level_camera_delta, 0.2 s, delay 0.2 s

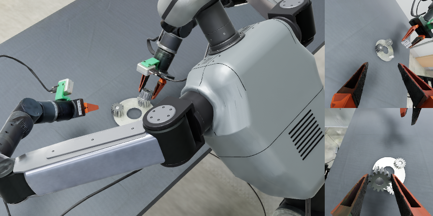R -43 1105 1024, -43 73 -53, -76 2 65, 42. L -226 1099 941, 56 60 57, 81 -54 -23, 63. Camera 1218, 0 76 65, 100 0 0

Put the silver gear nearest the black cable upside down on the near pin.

R503506482522511481458 L486516483495492534501
